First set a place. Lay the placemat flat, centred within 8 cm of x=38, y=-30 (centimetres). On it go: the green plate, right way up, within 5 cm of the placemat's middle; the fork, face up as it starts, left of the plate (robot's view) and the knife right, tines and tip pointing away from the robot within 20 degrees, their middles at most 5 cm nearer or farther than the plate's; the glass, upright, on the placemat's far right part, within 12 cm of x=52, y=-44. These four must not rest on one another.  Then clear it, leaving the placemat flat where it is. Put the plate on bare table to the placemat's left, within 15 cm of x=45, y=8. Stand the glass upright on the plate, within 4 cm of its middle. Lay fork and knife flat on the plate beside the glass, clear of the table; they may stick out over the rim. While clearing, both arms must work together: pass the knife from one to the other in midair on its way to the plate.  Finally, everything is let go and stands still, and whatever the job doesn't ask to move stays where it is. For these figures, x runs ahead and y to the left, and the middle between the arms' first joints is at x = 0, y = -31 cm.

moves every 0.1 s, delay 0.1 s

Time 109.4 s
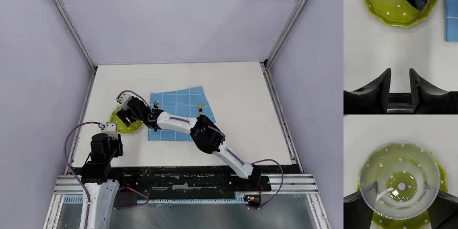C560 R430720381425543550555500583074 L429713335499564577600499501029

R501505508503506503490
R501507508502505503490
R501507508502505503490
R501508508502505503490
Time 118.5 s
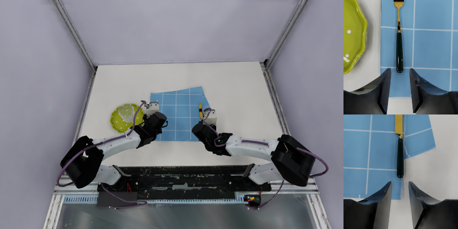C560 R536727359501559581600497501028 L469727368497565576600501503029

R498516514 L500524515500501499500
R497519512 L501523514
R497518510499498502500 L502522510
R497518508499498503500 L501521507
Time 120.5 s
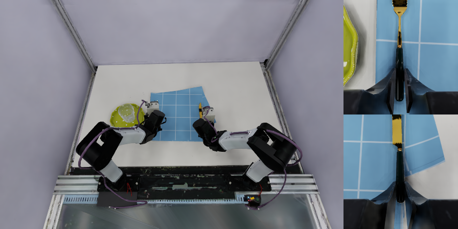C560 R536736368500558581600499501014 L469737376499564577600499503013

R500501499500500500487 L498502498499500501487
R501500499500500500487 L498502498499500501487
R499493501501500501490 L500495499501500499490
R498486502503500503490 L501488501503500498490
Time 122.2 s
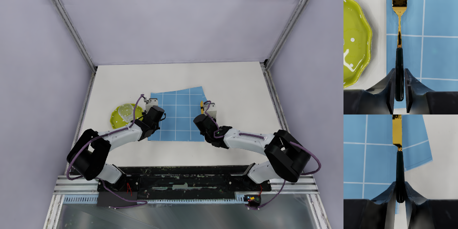C560 R536725366501561579600497502014 L467727373496569572600503502013

R498487504503501502490 L506482509506499497490
R501496501 L502492504503499499490
R503501499
R503502500 L499502500
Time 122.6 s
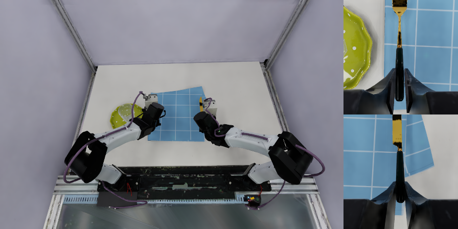C560 R535721367499559581600499502014 L468722375497565576600500503013

R502502500 L499502500
R502501501 L499502500
L499502500
hold
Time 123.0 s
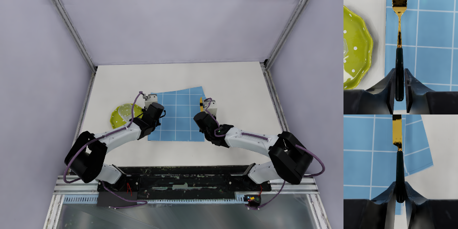C560 R536721367500559581600499501014 L468722376497565576600500504013

hold
L501502499
hold
L500502499
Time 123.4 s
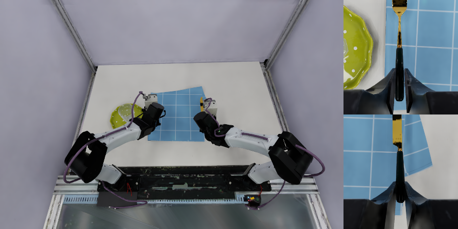C560 R536721368500559581600498501014 L468722376497565576600500504013

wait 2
L500502499
R493500501500494500490 L492501496499506500490
R487499502500489500490 L484499492499511500490
R478497504500481500490 L475497486498518500490
R470495505499474501490 L468492484498524500490
R465494506499470501490 L469490483498529500490
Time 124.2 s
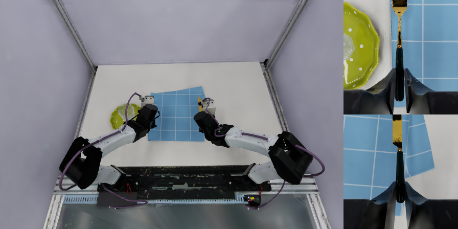C560 R533720368493559581599497511014 L460721373504565576600500496013

R462493507499467502490 L471493481497533501490
R458490508500466502490 L473497476495535503490
R455487508501465503490 L474502472494537503490
R454485508501464504490 L477504469493537503490
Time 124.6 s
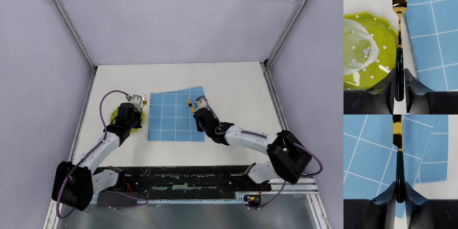C560 R526720370474562574593497536014 L447716371518564575597501475013

R455485507502464504490 L481505468493538502490
R456485506502463504490 L486505469493536500490
R456485505502463504490 L490500473494535499490
R455484504502463505490 L491499480497531497490
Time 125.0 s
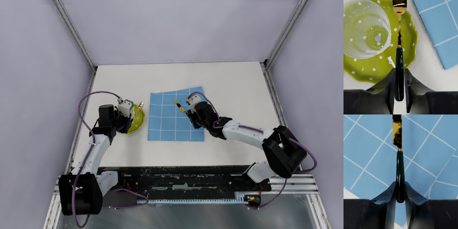C560 R516719372454562563580498560014 L436718363532570564589502454013

R456484503501463505490 L491503484499528496490
R458486500501463504490 L494514486499522495490
R460488498500462503490 L497520489499517495490
R462490495499462502490 L501519493501513495490
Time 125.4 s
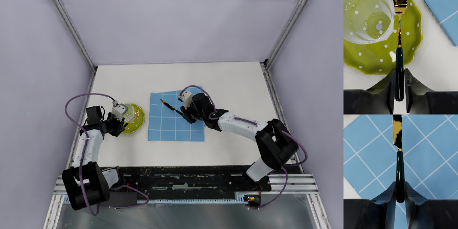C560 R505715376437560549560498580014 L429722361540572556580502440013

R465491494498463502490 L503520494501510494490
R474493491498471502490 L505516494501507494490
R478495489498473503490 L506512496501506494490
R481496488497476503490 L507507498502506494490
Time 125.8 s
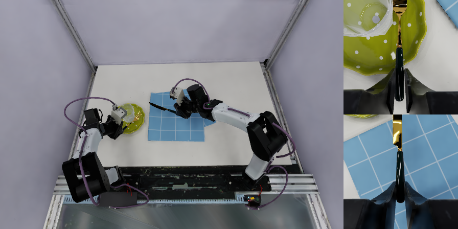C560 R498713377427560532539498592014 L427727360542573554577502437013

R481495490497477503490 L507506498502505493490
R483494492497480503490 L508507496501504493490
R487495490498483503490 L509506495500504493490
R489495490497484503490 L509505495500504493490
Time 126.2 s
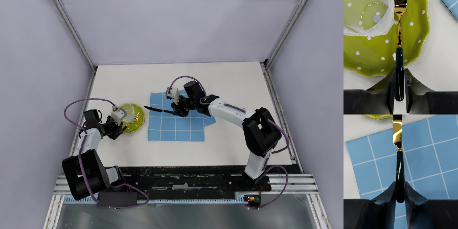C560 R493712378423561521525498597014 L426729360543572555577504436013

R489496490497485503490 L508506496500504493490
R487495492497484503490 L508507495499503493490
R487495492497484504490 L508508495499503493490
R490495491497487504490 L508506495499503493490
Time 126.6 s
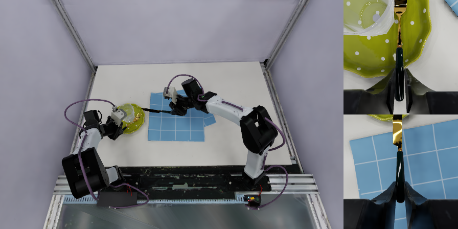C560 R491712378422561515517498599014 L426730361543572555576503435013

R493496490496489504490 L508504495500503493490
R496497489496492504490 L509503495500503493490
R496496490496493504490 L509502494500503493490
R495496491497493504490 L510502494499503494490
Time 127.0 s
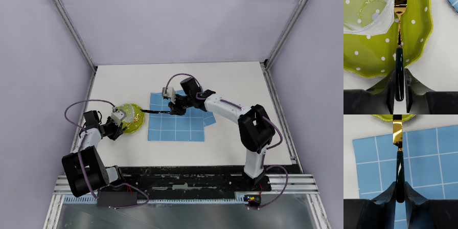C560 R490712378422562512514498599014 L425731361543572555576504435013

R496496492497493504490 L510502494499503493490
R495496492497494504490 L510501495499503494490
R496496494498495504490 L508501495499502495490
R497497495498497503490 L506500496499502496490
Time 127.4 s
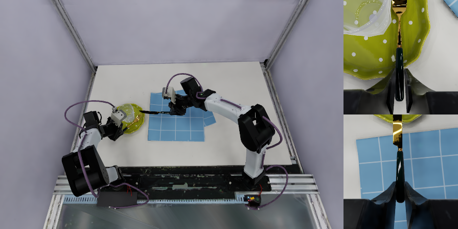C560 R490711377420560508510500600014 L427731360546570554575501434013

R498498496499498502490 L504501497499501497490
R499499498 L502501497
L501501498
hold
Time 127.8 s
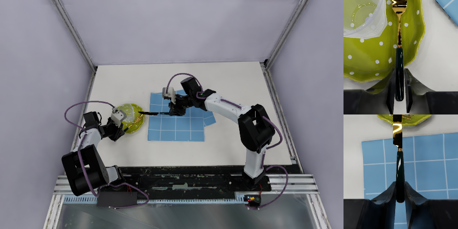C560 R489711375419558505508502600014 L428731360549569554574499433013

hold
hold
hold
hold
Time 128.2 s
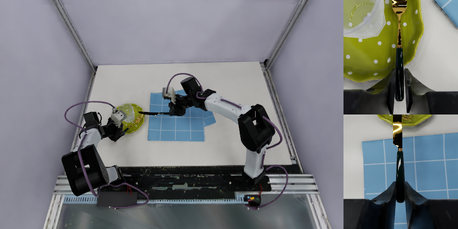C560 R489711375419558505508502600014 L428731359549569553574498433013

L499500500500500501537
L499500500500500501537
L499500500500500501533
hold
hold
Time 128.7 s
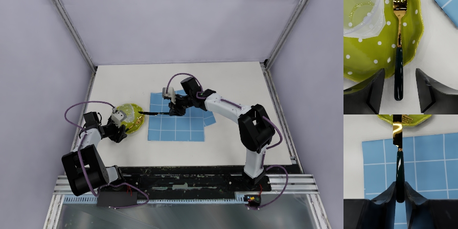C560 R489711375419558505508502600014 L428731359549569553574499433049

hold
hold
hold
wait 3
L499491502503500502500
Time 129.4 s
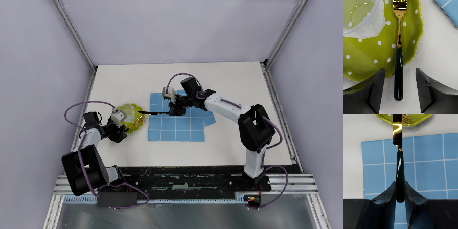C560 R489711376419559506508501600014 L428731359549569553574499433049

L498482504506499503500
L498469504505500503500
L499459503502500501500
L500452502498500499500
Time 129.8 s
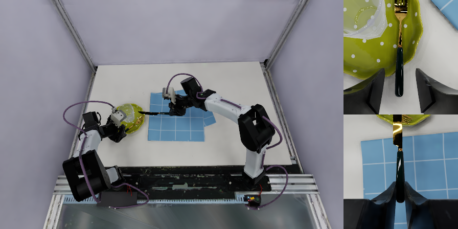C560 R489711376419559506508501600014 L428726359548568556574502433049

L501448502497501499500
L512455503497508497491
L522463505497515495491
L531475509498522494493
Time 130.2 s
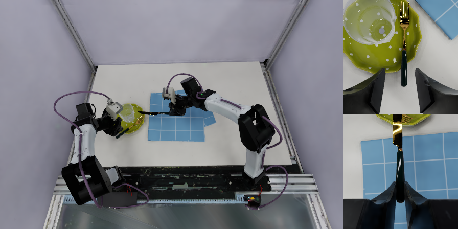C560 R489711376419559506508501600014 L427711362549569554572502431041

L537484512499527492500
L539487514501528492500
L539485516503529491500
L539483518504529491500
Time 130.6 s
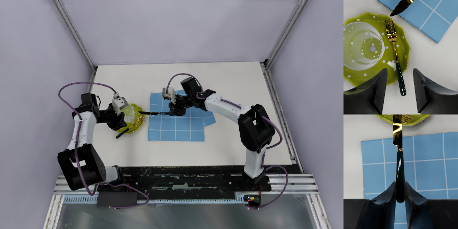C560 R489711376419559506508501600014 L437710366564567537553497415041

L539482518505529490500
L539483517504529490500
L539483515504529490500
L539483514504528490500
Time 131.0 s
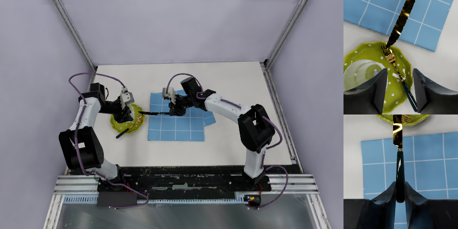C560 R489711376419559506508501600014 L446707373575563520528497404041

L538484512503527489500
L529486505502520491500
L527488502501516491500
L525490499500513492500
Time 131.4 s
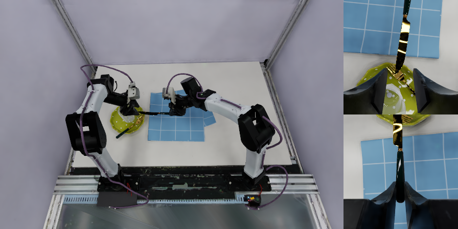C560 R489711376419559506508501600014 L453706377580559504506499400041

L527490501500512493500
L526492503499511493500
L522494500499508494500
L518495499499505494500
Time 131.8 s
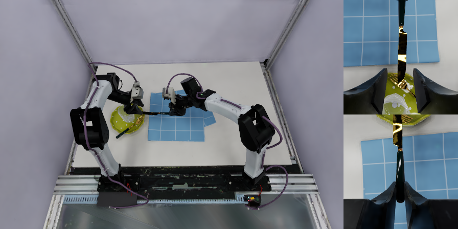C560 R489711376419559506508501600014 L458706379582557496495500400041

L517496498499502495500
L517497498498502495500
L518498498498501495500
L516499499498501495500
